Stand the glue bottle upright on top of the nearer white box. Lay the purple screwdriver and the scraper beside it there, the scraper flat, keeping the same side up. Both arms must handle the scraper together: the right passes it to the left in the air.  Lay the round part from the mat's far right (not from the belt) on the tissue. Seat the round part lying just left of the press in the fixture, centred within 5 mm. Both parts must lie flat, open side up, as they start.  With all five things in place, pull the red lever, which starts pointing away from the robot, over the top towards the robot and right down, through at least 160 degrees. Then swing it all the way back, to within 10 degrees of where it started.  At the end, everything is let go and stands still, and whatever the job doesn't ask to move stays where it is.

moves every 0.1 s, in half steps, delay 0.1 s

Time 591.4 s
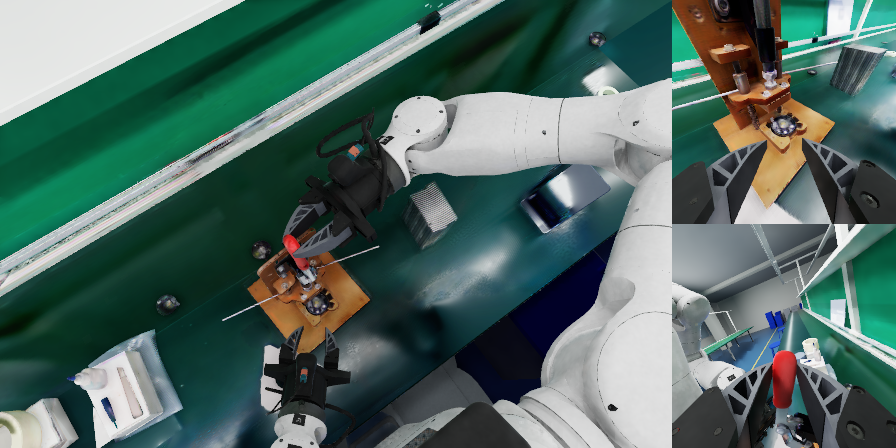C570 R483659297425506434439533572026e596614317 L489726279507554584600500491052e497664150

R517500480529498513500
R512498484519498507500
R512502484519498507500
R517504480531498514500
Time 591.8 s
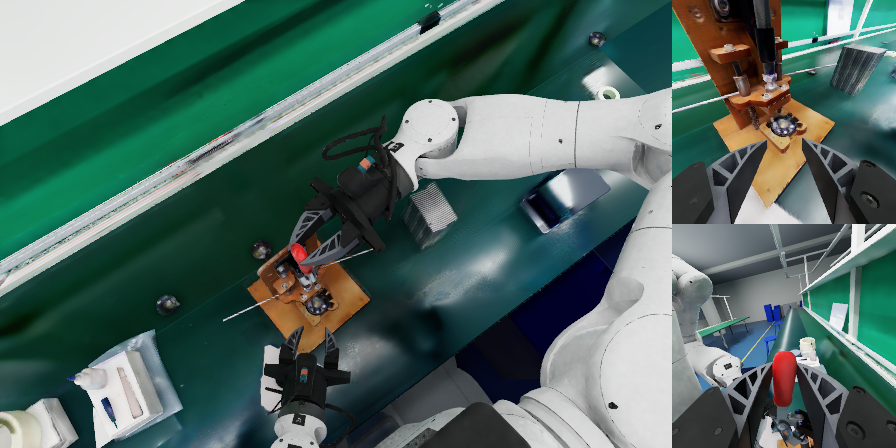C570 R485659295425512435437516576026e600613314 L489726279507554584600500491052e497664150

R519506476535498516500
R519508476534500514500
R512504484519500507500
R512506484518500509500
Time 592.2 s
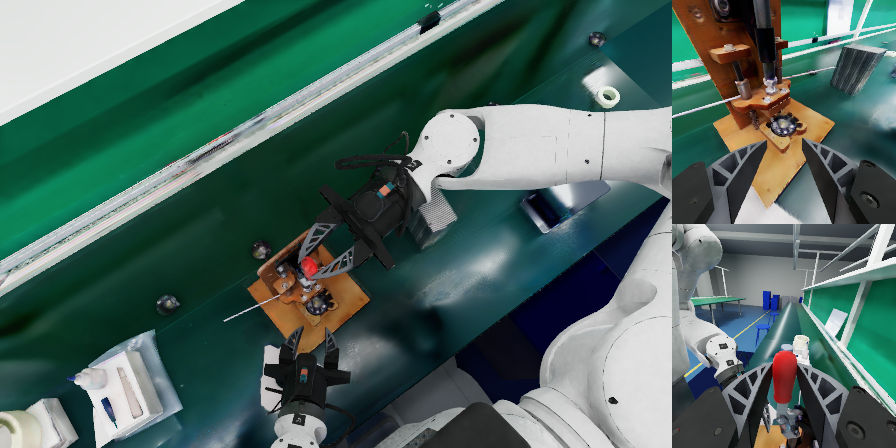C570 R488661291424519438436492577026e606613310 L489726279507554584600500491052e497664150

R513510482529500513500
R517514480532502517500
R517516480530500520500
R516518482526500523500
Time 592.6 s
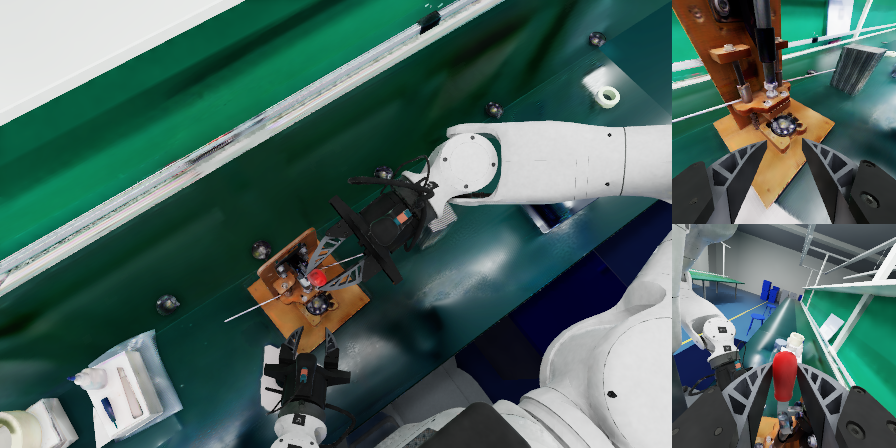C570 R491663288421523443439469573026e612613306 L489726279507554584600500491052e497664150

R516518482526500523500
R513522482524500522500
R512522484523500521500
R509516489514500511500
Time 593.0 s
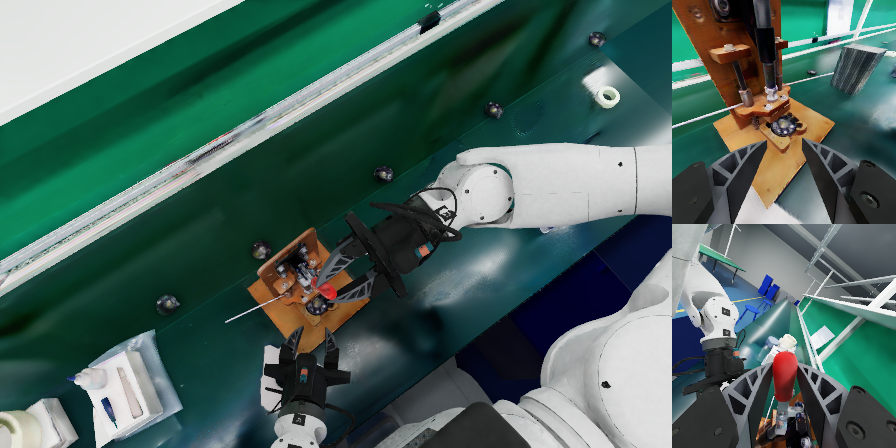C570 R494667284417520448446444563026e615615303 L489726279507554584600500491052e497664150

R508514491513500510500
R508516491518500516500
R507516492515500514500
R506516494513500513500
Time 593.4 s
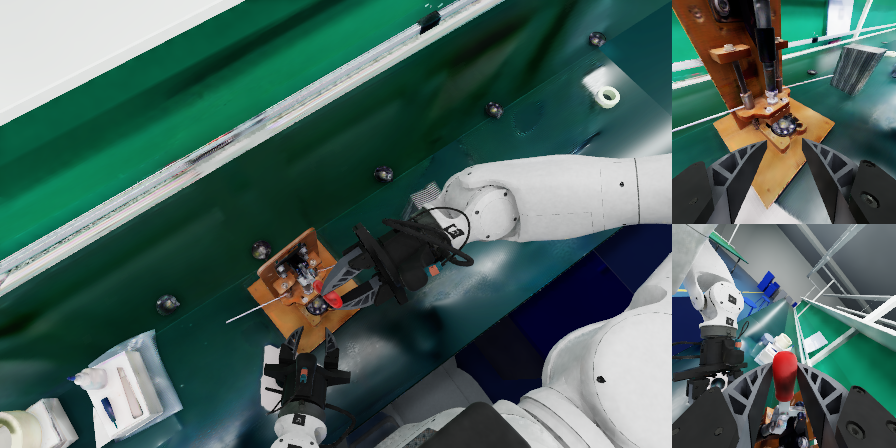C570 R495670283415518450453432556026e616615301 L489726279507554584600500491052e497664150

R506518494513500513500
R504516493513500510500
R503516495512500507500
R503514495511500509500
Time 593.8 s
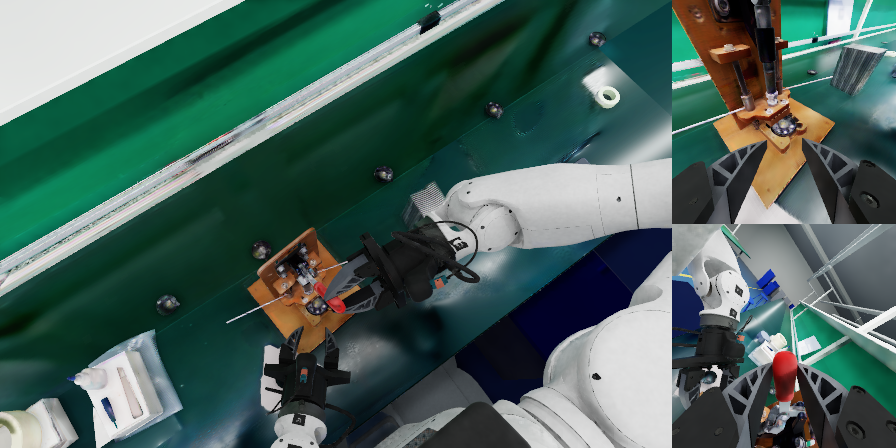C570 R496672282414515452460422548026e616616302 L489726279507554584600500491052e497664150

R502514497509500508500
R502512497508500507500
R504512498510500506500
R504512498510500506500
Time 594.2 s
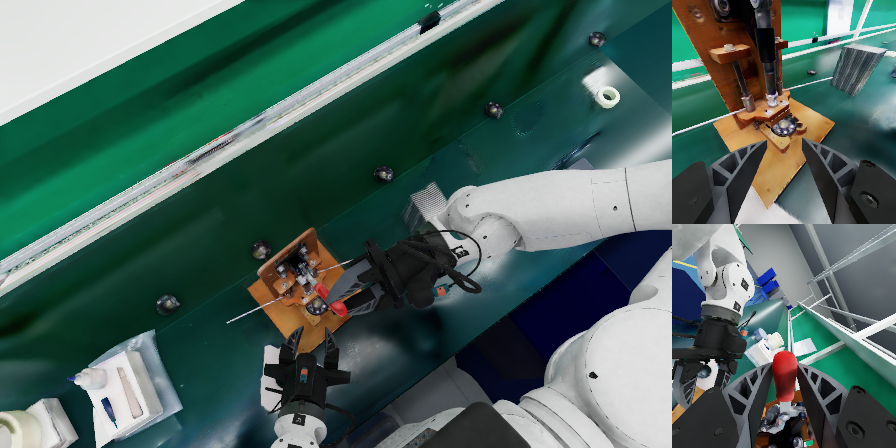C570 R496675281413513453465416542026e615617302 L489726279507554584600500491052e497664150

R502512497508500507500
R501512498508500507500
R501514498509500505500
R501514498509500505500
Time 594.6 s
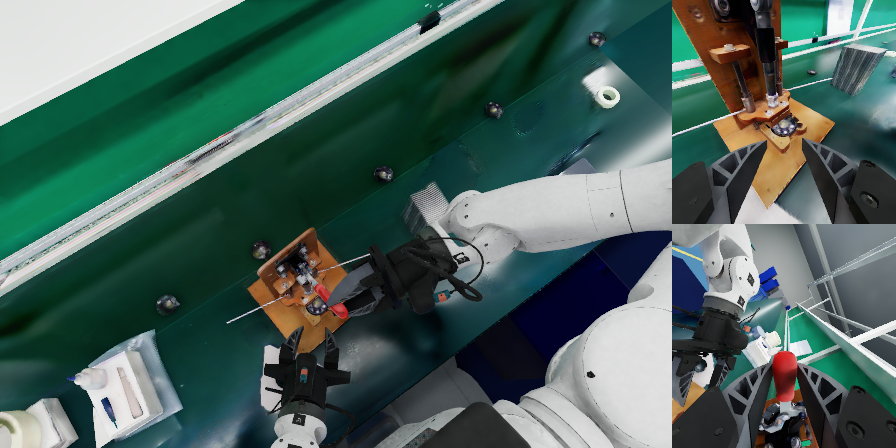C570 R496676281412511454470412536026e614618303 L489726279507554584600500491052e497664150

R501512498508500507500
R501512498508500507500
R503512499509500505500
R503510499507498504500
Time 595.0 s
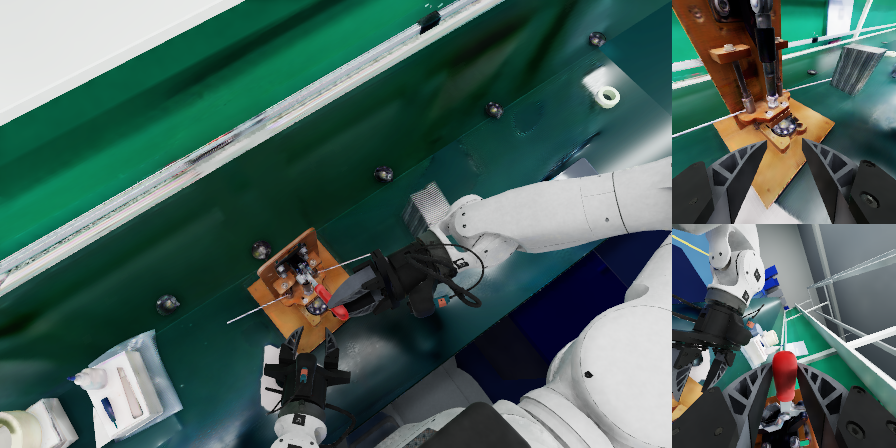C570 R496678281411509455475408531026e613618304 L489726279507554584600500491052e497664150

R501508498
R501506498
R501504498
hold
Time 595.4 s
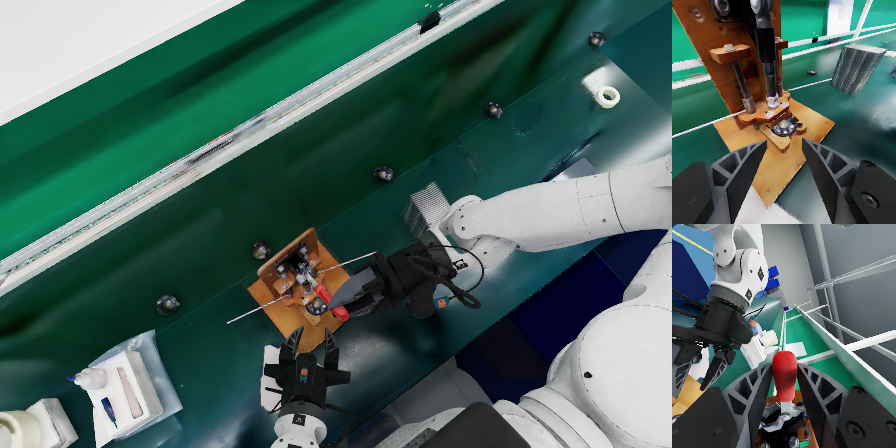C570 R496679281411508454476407529026e613619305 L489726279507554584600500491052e497664150

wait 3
R500490500488500488500
R500478500476500478500
R498468503473500479500
R496462507472500481500
R497472505485502491500
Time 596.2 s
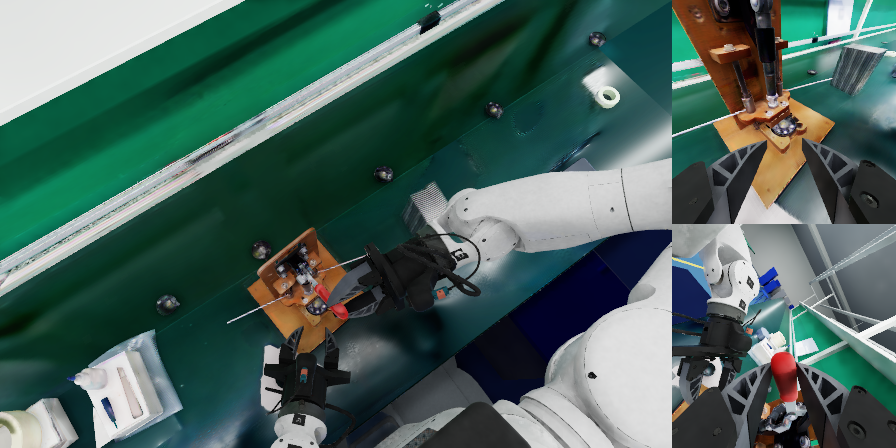C570 R496676281413515452462419544027e615617303 L489726279507554584600500491052e497664150

R496474507487502490500
R492468509475500483500
R492472509486500492500
R489472510486502492500
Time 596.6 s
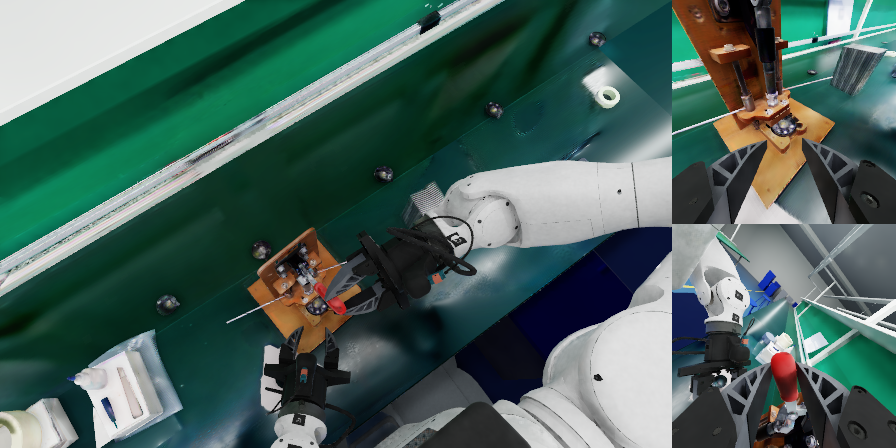C570 R496673282415518450453431554027e616616302 L489726279507554584600500491052e497664150

R487466513475502483500
R485464517475502480500
R484464518476502481500
R480466521474502482500
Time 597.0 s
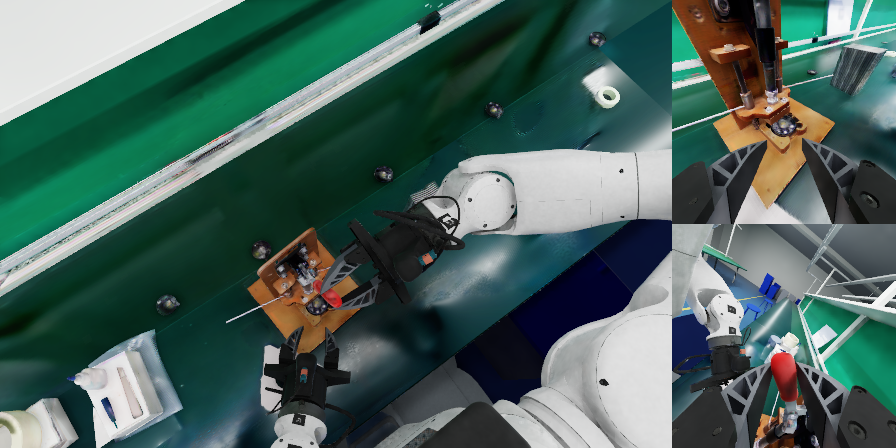C570 R495669283418522447444450565027e615615302 L489726279507554584600500491052e497664150

R479468523474502482500
R484476518486502492500
R483478520486502492500
R481476524477502484500
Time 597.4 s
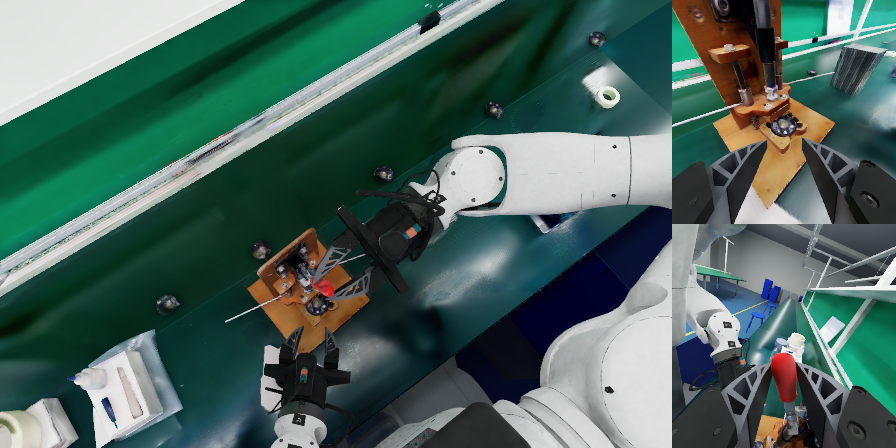C570 R493665285421523443438469572027e613614305 L489726279507554584600500491052e497664150

R484482518486500492500
R482482522483502494500
R479480527471502490500
R485486521483502494500
